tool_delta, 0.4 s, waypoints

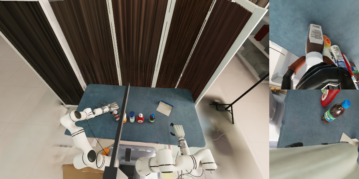R 346 1098 396, -47 80 37, 3 -40 91, 53, tips -4 96 122, -14 138 139, -22 88 97, -31 92 71, -55 89 70. L -195 1093 575, 25 93 -27, 73 0 69, 37, tips 23 90 121, 44 126 143, 43 80 90, 57 86 78, 70 89 63. Camera 1264, 0 78 62, 100 0 0

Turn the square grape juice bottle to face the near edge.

R500500500500500500505t500500500i500500500 L502501498518503549463t500500500i500500500
